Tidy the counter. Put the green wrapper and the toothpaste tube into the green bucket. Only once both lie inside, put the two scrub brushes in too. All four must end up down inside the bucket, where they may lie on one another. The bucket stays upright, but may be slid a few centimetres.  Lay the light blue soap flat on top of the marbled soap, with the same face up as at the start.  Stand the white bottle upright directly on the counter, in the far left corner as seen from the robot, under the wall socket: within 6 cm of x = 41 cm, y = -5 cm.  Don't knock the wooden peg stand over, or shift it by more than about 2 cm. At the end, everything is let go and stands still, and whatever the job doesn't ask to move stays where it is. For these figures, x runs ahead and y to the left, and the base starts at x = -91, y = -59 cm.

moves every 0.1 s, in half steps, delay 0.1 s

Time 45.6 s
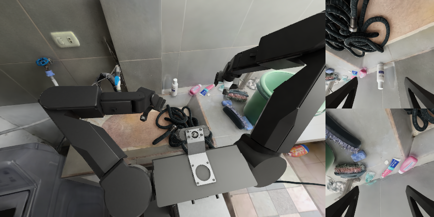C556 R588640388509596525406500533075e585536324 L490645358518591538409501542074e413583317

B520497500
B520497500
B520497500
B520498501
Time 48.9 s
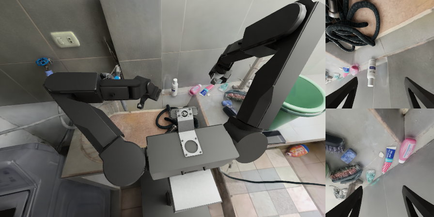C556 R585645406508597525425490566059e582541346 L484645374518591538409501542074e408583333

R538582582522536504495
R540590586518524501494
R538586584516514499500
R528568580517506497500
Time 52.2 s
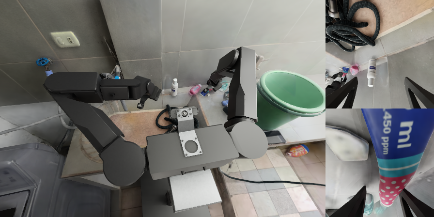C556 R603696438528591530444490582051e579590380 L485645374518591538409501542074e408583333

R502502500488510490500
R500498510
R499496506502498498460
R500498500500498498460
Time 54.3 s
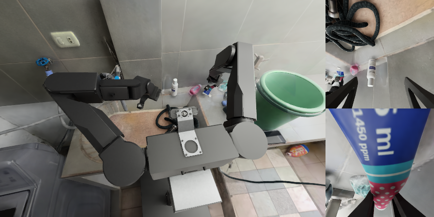C556 R605684438527590533427497569024e577581377 L484645374518591538409501542074e408583333

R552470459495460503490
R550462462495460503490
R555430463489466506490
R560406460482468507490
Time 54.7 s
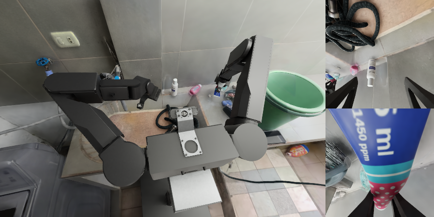C556 R613678429514594532409500542024e586570371 L484645374518591538409501542074e408583333

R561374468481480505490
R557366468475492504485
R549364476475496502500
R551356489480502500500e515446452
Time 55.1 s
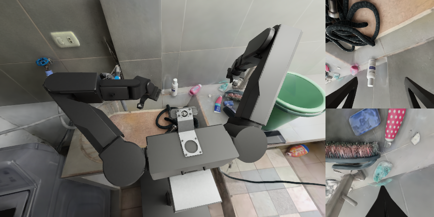C556 R621657418507599509405503531000e592559362 L484645374518591538409501542074e408583333

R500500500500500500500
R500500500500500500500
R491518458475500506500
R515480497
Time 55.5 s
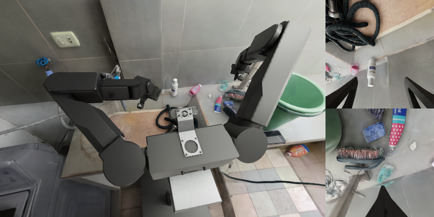C556 R622653414506600499405506530000e592556360 L484645374518591538409501542074e408583333

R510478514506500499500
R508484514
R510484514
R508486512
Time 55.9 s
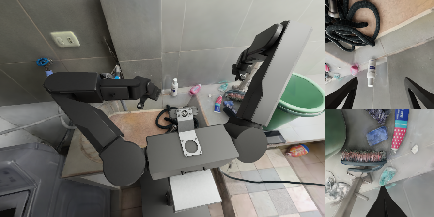C556 R623652415507600501405506530000e593555359 L484645374518591538409501542074e408583333

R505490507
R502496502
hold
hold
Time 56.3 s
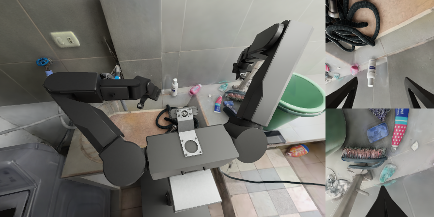C556 R623650416507600502405506530000e592555359 L484645374518591538409501542074e408583333

R485522491502504500521
R468546484502508500521
R440578461495510503537
R427598452491508503523
R426600446487506502520
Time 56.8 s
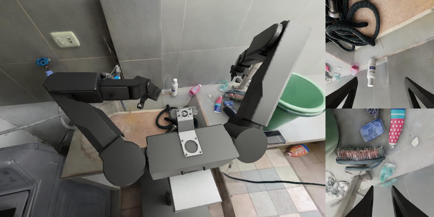C556 R618659415509599508408505538039e591556361 L484645374518591538409501542074e408583333

R434590450487508502509
R447572458489508502507
R452562463492504501500
R468540472494502501500
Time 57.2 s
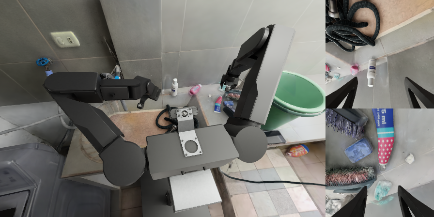C556 R610672410509599506410506544049e587561365 L484645374518591538409501542074e408583333

R480522476491500503500
R489512484494500501500
R490512486
R488512486
R488512486
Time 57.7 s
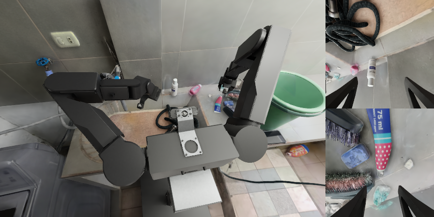C556 R608673409509599505410506544049e586562366 L484645374518591538409501542074e408583333

R490510486
R494506491
R497502495
hold
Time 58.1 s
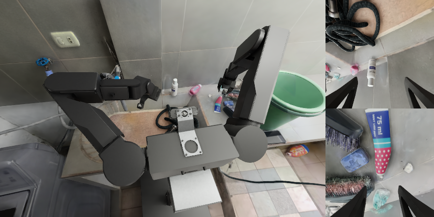C556 R607674408509600503410507544049e586563367 L484645374518591538409501542074e408583333

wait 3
R502522502497500506495
R503546505492502511495
R512562510492504511500
R521560518499506508500
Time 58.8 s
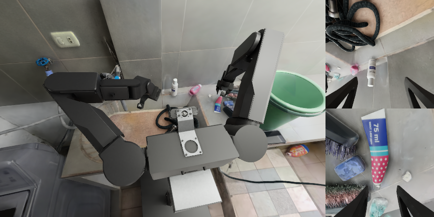C556 R606683406504600496410505542045e586568370 L484645374518591538409501542074e408583333

R519550522501506506500
R515544519
R515536519
R516530515504504503500
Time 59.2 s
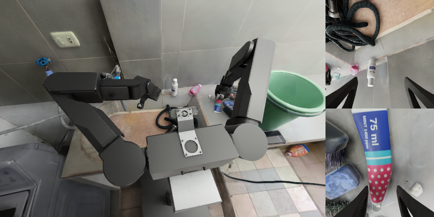C556 R607693407501600494410503544045e588578374 L484645374518591538409501542074e408583333

R514522515
R514516513
R514504515
R512500514
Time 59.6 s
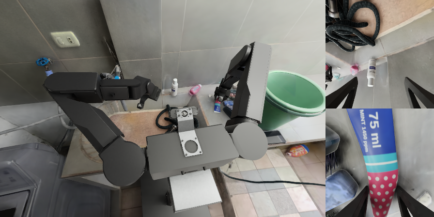C556 R607697407499600493410502544045e589581375 L484645374518591538409501542074e408583333

R512500514504502499460
R512500514504502499460
R517500509502502498469
R517498509502502498472
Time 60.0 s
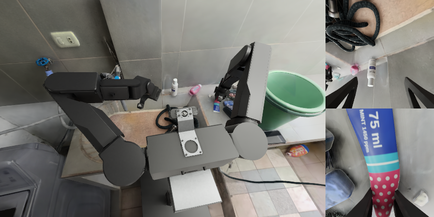C556 R606697408498600494410501544028e589581375 L484645374518591538409501542074e408583334

R517498509502502498472
R517498509504502499472
R517498509
R517498507
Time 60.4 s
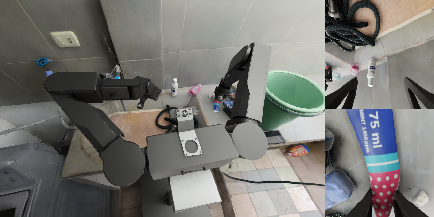C556 R606697408498600494410501544028e589579374 L484645374518591538409501542074e408583333

R517498507
R517498507
R517498507
R517498507
R517498507
R517498509
R517474507
R517450507
R510410500500500498490
R499378496500496502490
R498362487500492502490
R501356482498490502490
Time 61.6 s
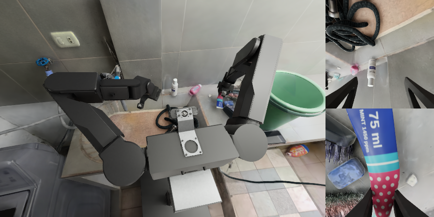C556 R607678406497600493410501543028e590567368 L484645374518591538409501542074e408583333

R517356483498492502490
R535356488500494500490
R552360491500496498490
R558362496502496498490
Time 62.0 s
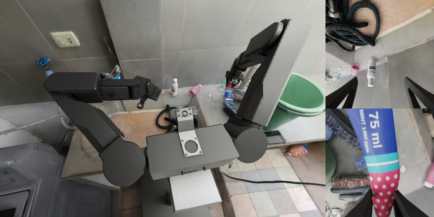C556 R611652402496599487408501538028e592551356 L484645374518591538409501542074e408583333

R571364500504498499490
R583364503506500499490
R599376491509502497490
R613392480508502499490
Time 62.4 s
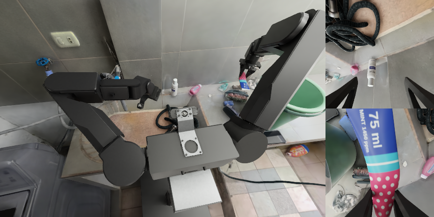C556 R624629399497599485406502534028e596543345 L484645374518591538409501542074e408583333

R623418461506502499490
R632440454506504499490
R633472440506504501490
R635494439506504499490
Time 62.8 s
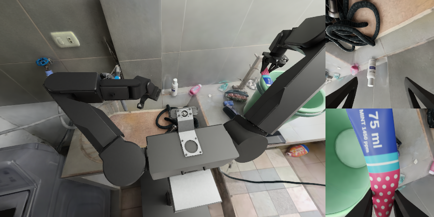C556 R646619390497599485406502533028e608543336 L484645374518591538409501542074e408583333

R618536442e569530478
R602566451504502499490e562540495
R569600464
R544622479498500500490
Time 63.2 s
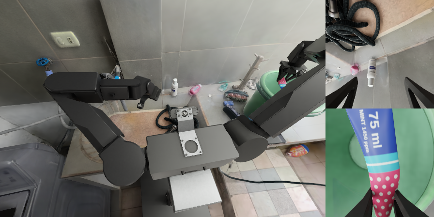C556 R665631381497599488406501534028e620550334 L485645374518591538409501542074e408583334

R521638485
R508640489498498502490
R498636489
R494636487499498504490
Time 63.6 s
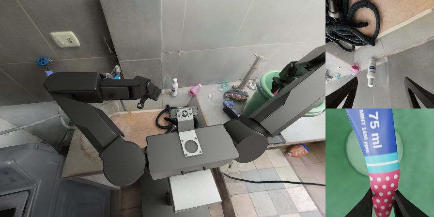C556 R669657381498599488406502533028e627562341 L485645374518591538409501542074e408583334

R496626487502498502490
R496616487
R494598491502498500490
R497586495
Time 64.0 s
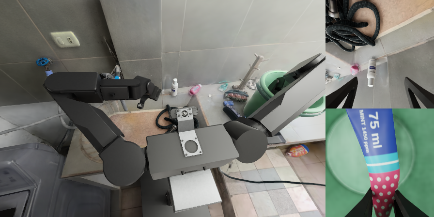C556 R668681379498600490405501532028e632575346 L484645374518591538409501542074e408583334

R501566496502498500490
R504558499502500498490
R512540502
R508530501504500499490
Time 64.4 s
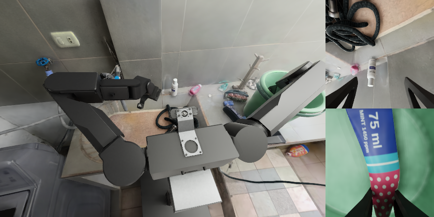C556 R667694378498600490405501531028e634583349 L484645374518591538409501542074e408583333

R509514504
R510502500
R510500500
R509500497
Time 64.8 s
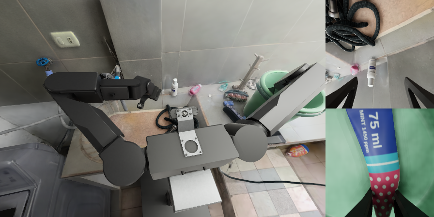C556 R667695379498600492405501531028e634586350 L484645374518591538409501542074e408583333

R509500497
R509500497
R509500497
R507500497
R507500497
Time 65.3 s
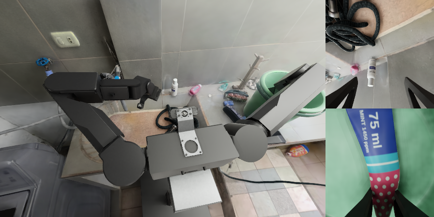C556 R667695379498600492405500531028e634586350 L484645374518591538409501542074e408583334

R507500497500500498514
R507500497500500498514
R507498497500502498513
hold
hold
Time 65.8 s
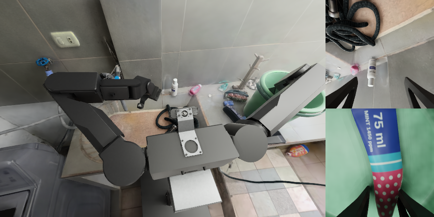C556 R668695379499600492405502531040e635586350 L485645374518591538409501542074e408583334

hold
hold
R496474501500500502500
R496450501
R495410507500500502500
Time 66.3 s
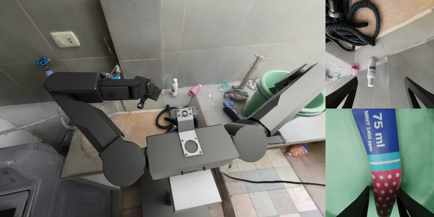C556 R670692378500600492405502532041e634582348 L484645374518591538409501542074e408583334

R488390508497500504500
R487368518
R486360520
R483358513504502501500
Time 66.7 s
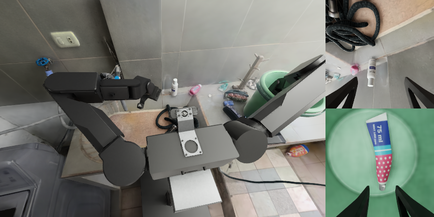C556 R669670379498599489405502532041e631569343 L484645374518591538409501542074e408583334

R483360513506504499500
R479360515511504496500
R477360516515506495500
R466362518517508495500
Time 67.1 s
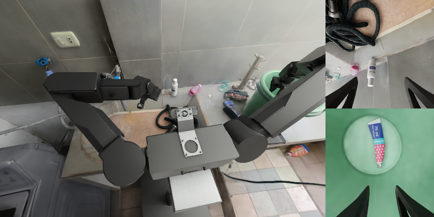C556 R667644382500600496407502536041e624554335 L484645374518591538409501542074e408583334

R463366524521510494500
R446382541519512493505
R433396557518516493505
R415434580511514496509
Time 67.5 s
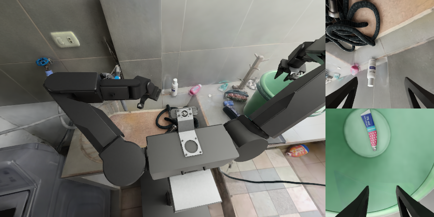C556 R660621390506599510412500548045e613543332 L485645374518591538409501542074e408583334

R406466593504514499507
R410514598500514500509
R420530598505514497506
R430558585507510495505
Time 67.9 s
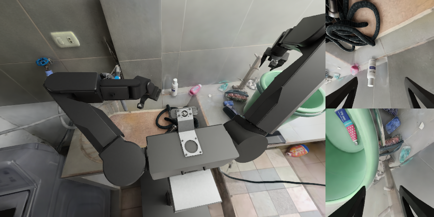C556 R643622408506599511420498559056e601543342 L485645374518591538409501542074e408583334

R436578574507508493500
R445602555507508495500
R449610546505506495500
R450612540503506496500
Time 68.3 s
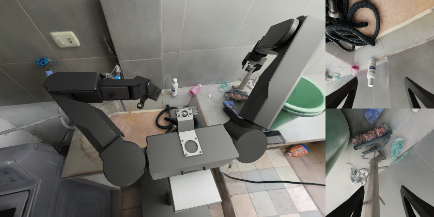C556 R634640422512597519424497565057e595553356 L484645374518591538409501542074e408583333

R448616540503506494500
R452604542503506494500
R457586547505506495500
R465566549507504495500
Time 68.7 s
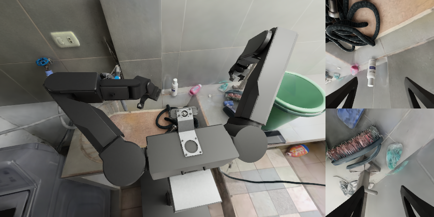C556 R627663429517597520429498570057e591566367 L484645374518591538409501542074e408583333

R466558545505502495500
R471544538505504497500
R472536534505502497500
R481514525
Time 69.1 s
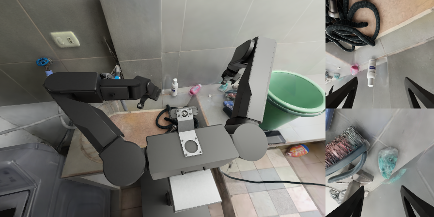C556 R623675434520596521431498573057e587575373 L484645374518591538409501542074e408583333

R485500516
R488490510
R486490510
R486490508
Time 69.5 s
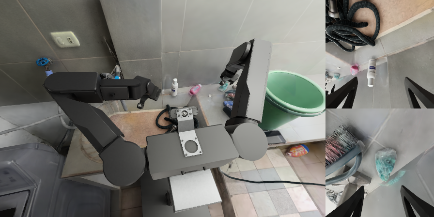C556 R623676435521595522431499572057e586578375 L484645374518591538409501542074e408583333

R486490508
R488490508
R495494505
R498496502
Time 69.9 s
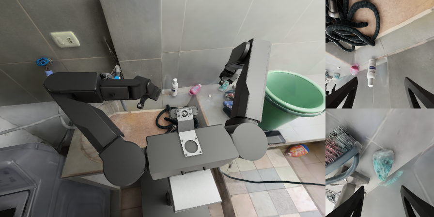C556 R622676436520595522431498572057e585578375 L484645374518591538409501542074e408583333

R500496502
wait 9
R505516509500502500500
R509536518
R515556519498504498500
R517570509494504499500
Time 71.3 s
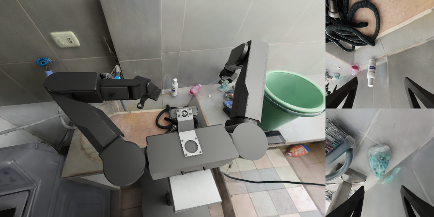C556 R623679439521595523432497573057e585582376 L484645374518591538409501542074e408583333

R515560509
R514548513500502500500
R513544508
R513544504
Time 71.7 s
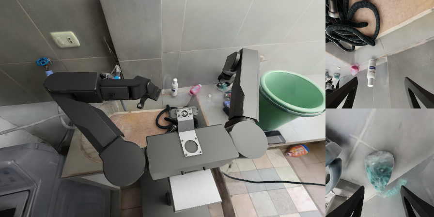C556 R624688442521595522432498574057e585592380 L484645374518591538409501542074e408583333

R512540500
R510536500
R511530498
R509530497498502498500
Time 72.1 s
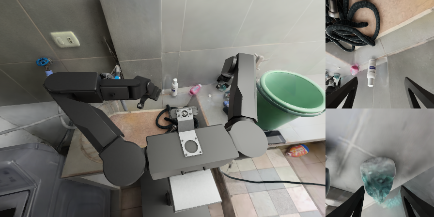C556 R625693443520596521433498574057e584598381 L485645374518591538409501542074e408583334

R509528495
R500500500500500500500 B500500500
R500500500
hold
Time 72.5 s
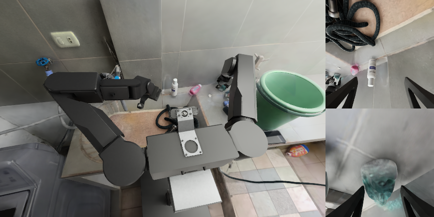C556 R625693443520596521434498575057e585598381 L485645374518591538409501542074e408583334

hold
hold
R500502498
R500502498
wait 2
R503502496
R505500495
R505502493498502500508
R500500500500500500508
R500500500500500500506
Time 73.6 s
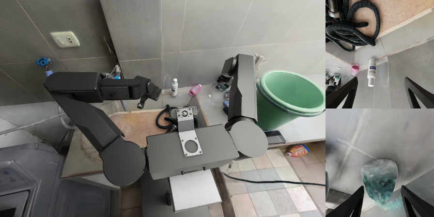C556 R625693442520596521434498575061e585598381 L485645374518591538410501543074e408583334

R500498500
R500496498
R501496496
R501496494
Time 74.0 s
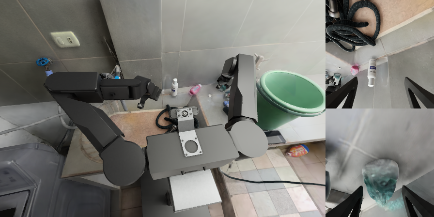C556 R625693442520596521434497575062e585598381 L485645374518591538410501543074e408583334

R499496494
R499496496
R501496496
R501496496
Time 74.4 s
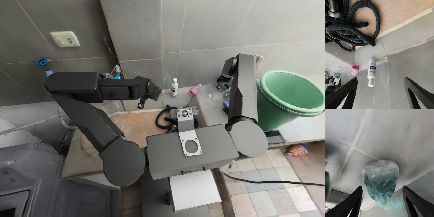C556 R625693442520596521433497574063e585598381 L485645374518591538410501543074e408583334

R501496494
R503498492
R505502493
R505506495
R503510494
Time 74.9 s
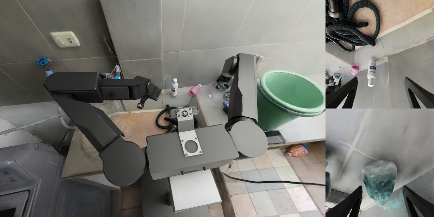C556 R624693442520596522433497574064e585597380 L485645374518591538409501543074e408583334

R503512494
R503514494
R503514496498500498500
R500500500500500500500
R500500500
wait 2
R505502495500500500496
R507502493
R506502491
R508502491
R510502492
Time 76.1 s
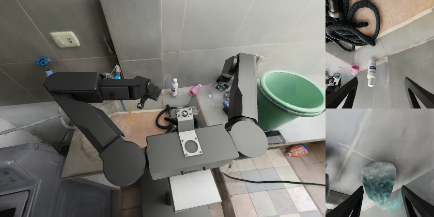C556 R624693442519596522432496574060e585597380 L485645374518591538409501542074e408583334

R510502492
R510502492
R509500494
R509500494
R507500495
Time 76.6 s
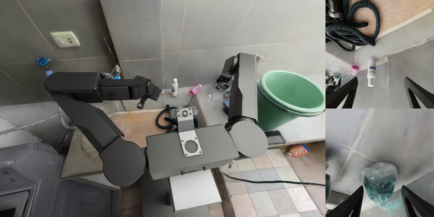C556 R624693441519596522433496574060e585597380 L485645374518591538409501542074e408583334

R503500496
hold
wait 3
R502502500498500498500
R502504500
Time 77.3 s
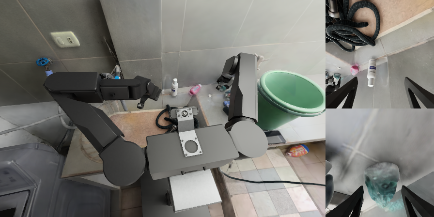C556 R624694441519596522433497574060e585597380 L485645374518591538409501542074e408583334

R500508502
R500510502
R500510502
R500514500
R502516500
R502516500498500498500
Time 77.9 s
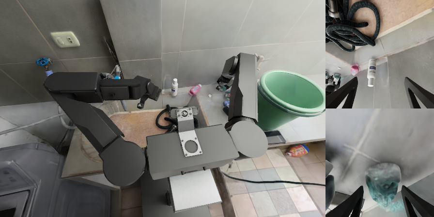C556 R625694441520596521433497574060e585597380 L485645374518591538409501542074e408583334

R502514502
R499512506
R499508506
R497506506
